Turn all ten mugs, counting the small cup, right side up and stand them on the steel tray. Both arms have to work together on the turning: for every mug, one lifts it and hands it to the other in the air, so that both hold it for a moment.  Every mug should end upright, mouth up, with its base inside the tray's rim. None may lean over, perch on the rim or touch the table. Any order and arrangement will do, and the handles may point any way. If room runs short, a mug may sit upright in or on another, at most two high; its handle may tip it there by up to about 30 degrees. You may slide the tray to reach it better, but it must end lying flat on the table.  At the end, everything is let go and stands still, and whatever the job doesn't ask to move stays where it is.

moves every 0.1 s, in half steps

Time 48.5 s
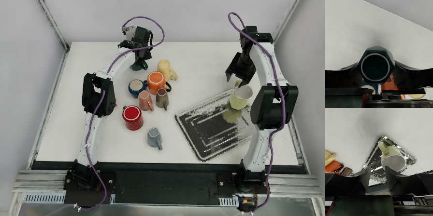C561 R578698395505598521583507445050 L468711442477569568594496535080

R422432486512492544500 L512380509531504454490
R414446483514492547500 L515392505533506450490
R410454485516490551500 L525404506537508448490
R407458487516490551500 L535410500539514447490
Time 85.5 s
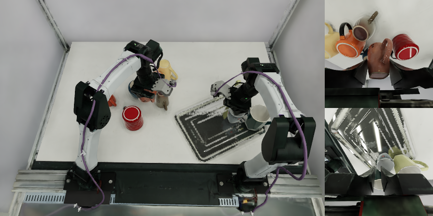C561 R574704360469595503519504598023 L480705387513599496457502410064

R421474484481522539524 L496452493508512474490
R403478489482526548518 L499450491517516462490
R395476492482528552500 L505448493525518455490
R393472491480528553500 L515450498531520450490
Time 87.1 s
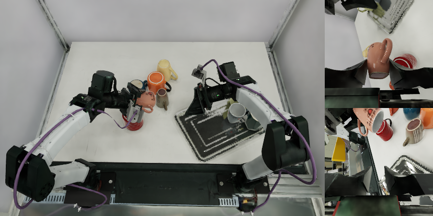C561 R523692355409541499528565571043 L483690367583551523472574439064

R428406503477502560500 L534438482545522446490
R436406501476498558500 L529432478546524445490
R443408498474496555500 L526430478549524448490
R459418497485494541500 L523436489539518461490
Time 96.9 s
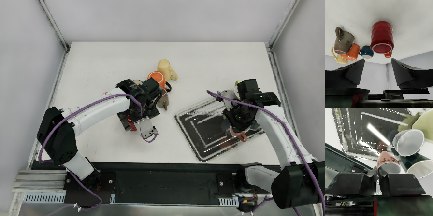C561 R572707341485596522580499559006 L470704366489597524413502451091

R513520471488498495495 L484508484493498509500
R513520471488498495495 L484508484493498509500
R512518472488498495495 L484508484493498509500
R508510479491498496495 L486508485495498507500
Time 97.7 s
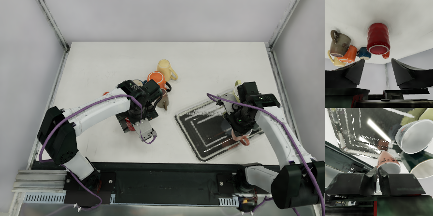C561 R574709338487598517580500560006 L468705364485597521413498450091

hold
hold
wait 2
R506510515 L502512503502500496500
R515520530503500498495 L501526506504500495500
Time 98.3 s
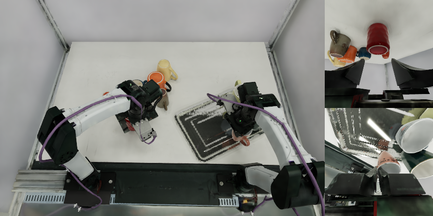C561 R575710338487598517580500560006 L467706363484597520413497450091

R520526537 L498550508
R518530543 L501560513504500495500
R513528539 L507560519506502494500
R510524533 L510560524506502494500
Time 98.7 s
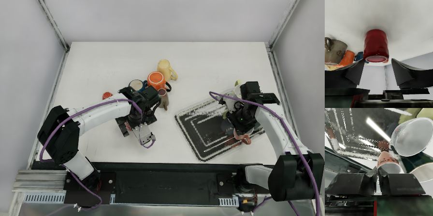C561 R578714341489598516581500559006 L466715363485597521414497450091

R503522524 L506560518
R499520519 L501558513
R497520515 L504544511
R497520515 L504536511
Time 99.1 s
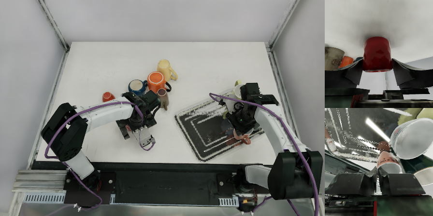C561 R578716341489598517581499559006 L465723364484597520414496450091

R496512514 L506518510
R496504514502498499495 L507504508
R495502512 L509496507502502496460
R497502511 L509496507502502496460
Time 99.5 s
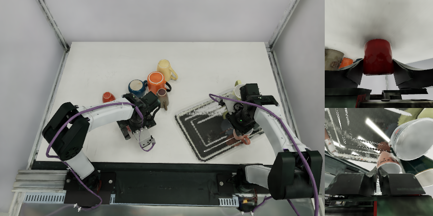C561 R578717342489598517581499559006 L465725364484597520414496450086

R497502511 L507496508502502496460
R497502511 L507496505502502496460
R497502511 L506496506502502496460
R497502511501500502514 L506496506
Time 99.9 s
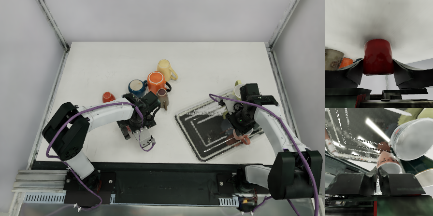C561 R578717342489598517581499559006 L465725364484597520414496450086

R497502511501500502514 L506496506
R497502511501500502513 L507496505
R498496508 L507496505
R498494504 L506496506
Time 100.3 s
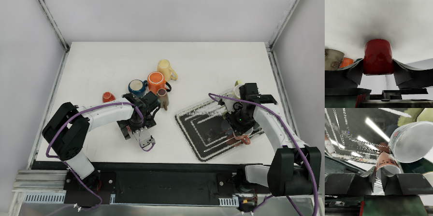C561 R578718343489598517581499559019 L465725364484597520413496450086

R498494501 L505496504
R498494501 L505496504
R499458494500500500500 L502462499501498497490
R499424487498500501500 L498430497500498500490
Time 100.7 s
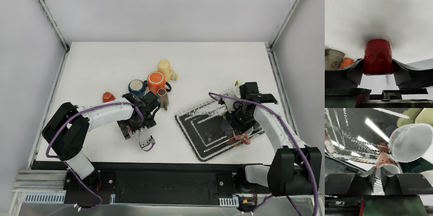C561 R578717343489598517581499559019 L465724364484597520413496451086

R482404492501508513500 L509402495493492488490
R464406491502514527500 L518384494490486478490
R449440493503520540531 L527408491485480470490
R439468499505524548531 L533438485478478467490
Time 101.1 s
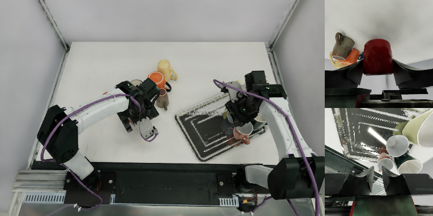C561 R574702347480595525583503556038 L471710366498599517415507448086

R436484501503526552522 L541464478473478462490
R431486506503526556500 L549470481473478458490
R430486507501524557500 L560468488475478454490
R430486507502522559500 L567466491476478451490
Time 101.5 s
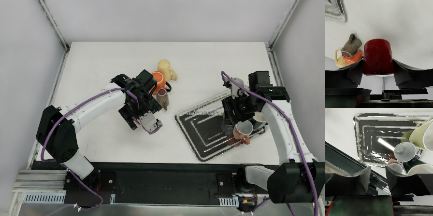C561 R565699348462587531586521547050 L477707364515599507422516440086

R429480505500520560500 L570462493475480450490
R430474507500520560500 L574462496475480450490
R430470507497518562500 L578460498474480448490
R431468508497516562500 L581460499471480447490
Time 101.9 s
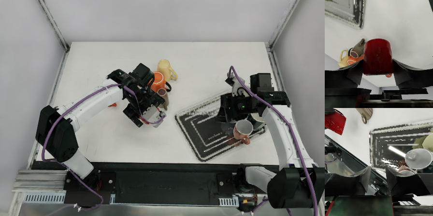C561 R556695349444575536582542540050 L484704363535594498432524431086

R433468509495516563500 L581462496469480447490
R436464510495514563500 L581464496469480447490
R440462512495514563500 L581464496469482447490
R445458516497512562500 L582464494466484446490
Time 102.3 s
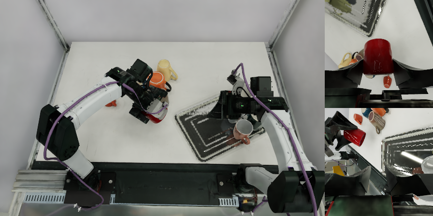C561 R547691351429559540570563532050 L492701362553584492444528422086

R449458516497510562500 L582464494463486445490
R452456517497510562500 L581464492462488443490
R455454515500508563500 L578464491460490444490
R457452514500506563500 L578462491459492443490
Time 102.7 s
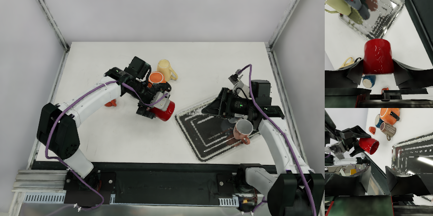C561 R541687353419539544553581525050 L500699363570570487456527414086

R463450512501502562500 L578458494459494443490
R466448509500500560500 L577456497462496443490
R474456504503498545500 L564458495470498453490
R479458503503498540500 L558456496472502456490
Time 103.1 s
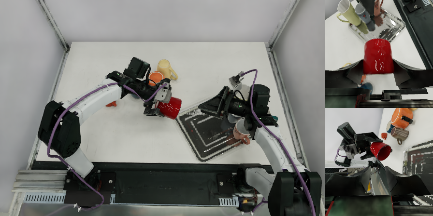C561 R537683355413519546532592522050 L507697363582554483467522408086

R483462503501500534500 L554456496476504459490
R488474503500500532500 L549456497477506460490
R489482502498500529500 L544460495479506464490
R494484501496502525500 L540460493479508468490
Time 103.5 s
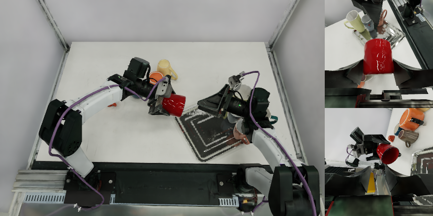C561 R535679356412507547519596520050 L512695364589542482472518406086

R496484500494502525500 L536460490480508470490
R497486499494504525500 L533460490481508472490
R498492501492504521500 L531464489481508476490
R499498498493504516500 L523468489486508480490
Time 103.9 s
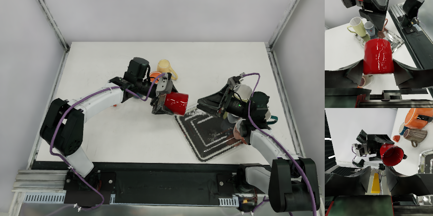C561 R535677357411500547509598516050 L515693364592534481475513404086

R500496500497504511500 L520472491491510484490
R502500499499504505500 L513476487495510487490
R503508501 L513478487496512489490
R503512501 L512480488496510489490
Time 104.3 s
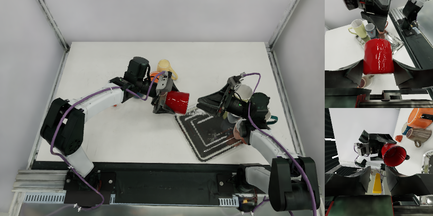C561 R534675356411497546506598516050 L516691364593532480476512404086

R501512502 L511482487496510489490
R501512502 L510482489497510490490
R501508502 L507488491498508492490
R501504502 L503494494500506496490
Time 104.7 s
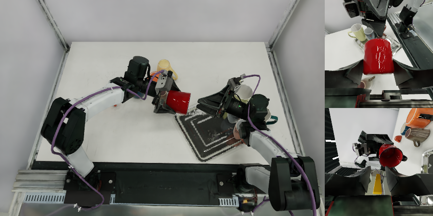C561 R535677356412498548505599515050 L517690363593527476472511405086

L502496499
hold
hold
hold
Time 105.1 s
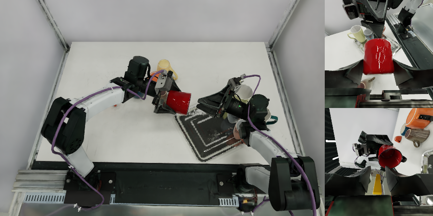C561 R535677357412497548506599515050 L517689363593526475471511405086

hold
R479504512506500494500
R458506527511500491500
R437500535514500492500
R429484542519504493500
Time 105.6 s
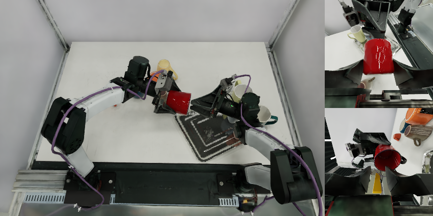C561 R529680357411500545507599513050 L517689363593526475471511405086

R437472539521506497500
R443468533521508500500
R469474523514506501500
R487480513510504501500
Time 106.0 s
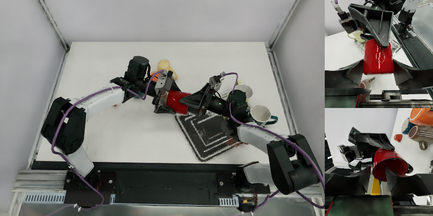C561 R518681360411501545509598516050 L517689363593526475471512405086

R501478509510502501460
R502476508510502501460
R502478508510502501462
R501482506509500499489 L501494502
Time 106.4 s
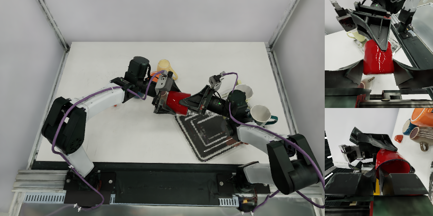C561 R518680360411500545509598518009 L517690362593527475471510405086

R501484506507500500492 L501494502
R502486508504502500492 L501494502
R502486508503502501493 L501494502
R502488508 L501496502
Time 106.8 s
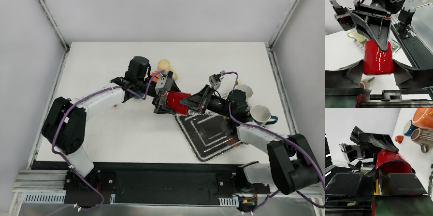C561 R518679360410499544509597521008 L517690362593527475471510405086

R504490507 L501496502502498499514
R503490505 L501496502502498499506
R503490505 L501498502502498499506
R501486502
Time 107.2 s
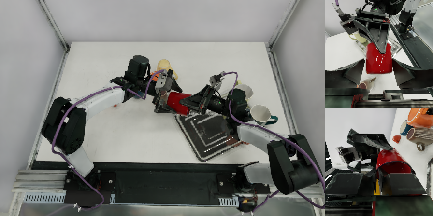C561 R519681361411503546511598515007 L518688363594526476472513405090

R498476497511498503494 L496506498
R497474495512496505494 L495510496496498505500
R507476489511496503494 L482508497495500503500
R519480482509494504494 L470506497493502504500
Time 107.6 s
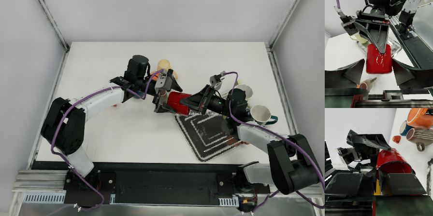C561 R519681361412502547511598515007 L517687364594525476472514405090

R531484477506494503494 L460506498492502502500
R536490474504494502494 L452506498492502502500
R532500472503492501494 L458508495492504502500
R529510471500492500494 L462510490492506502500
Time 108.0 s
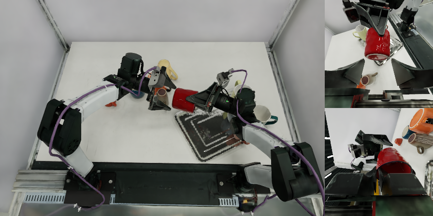C561 R525676361412498547509597521007 L511687366594526479475515404090

R537530476484500493494 L452526501487498513500
R545542483474508487494 L437536516483490522500
R542542485471510487494 L440534517484488524500
R534556494466518481494 L445534525479480528500
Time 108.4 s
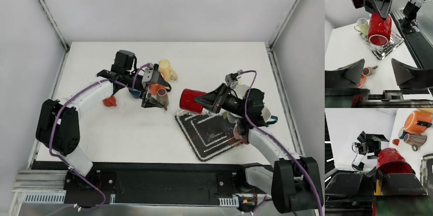C561 R532676360415503552512598515007 L504688370594531483479512403090

R525568504459522478494 L451542527474474531500
R520572507453526472494 L451544531472468535500
R522566506453530467494 L453548535473464537500
R522562501453530463494 L451554536469462539500
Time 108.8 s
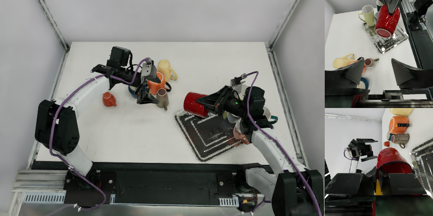C561 R535681362424522562523597495007 L498689376591541495491506401090

R522564494452528461494 L452558533468462540500
R522568490449524460494 L450558534467462538500
R525572488447524461494 L448560533467460538500
R527568487447524461494 L447560531467460538500
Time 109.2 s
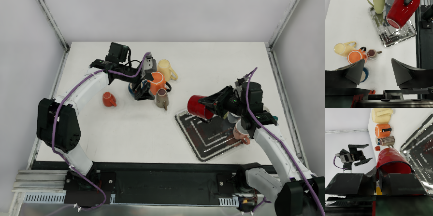C561 R538685364439545565536589473007 L492691382584554506508499400090

R527564487447524461494 L448558530467460538500
R529560486446524460494 L448556530469460539500
R529558483448522459494 L447556529469460539500
R532556479447522457494 L445558525469458539500
